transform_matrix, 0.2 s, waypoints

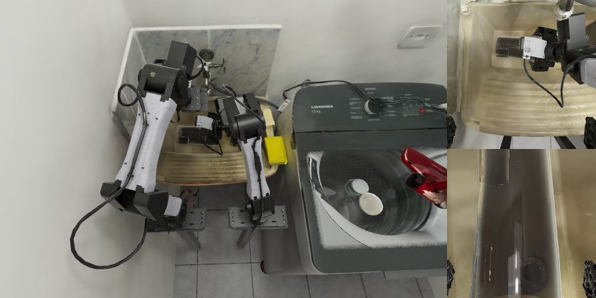R 430 38 109, 27 49 -83, 96 -11 25, 94. L 274 87 511, 47 0 -88, 0 -100 0, 94. Camera -184 -5 1088, 47 -3 -88, -3 -100 1
right matrix: -0.032 0.962 0.271 0.430 0.862 -0.111 0.494 0.038 0.505 0.249 -0.826 0.109; gripper: 0.094
left matrix: 0.880 -0.003 0.475 0.274 -0.001 -1.000 -0.004 0.087 0.475 0.003 -0.880 0.511; gripper: 0.094

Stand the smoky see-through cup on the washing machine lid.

right matrix: -0.061 0.965 0.255 0.430 0.847 -0.085 0.524 0.046 0.528 0.248 -0.812 0.107
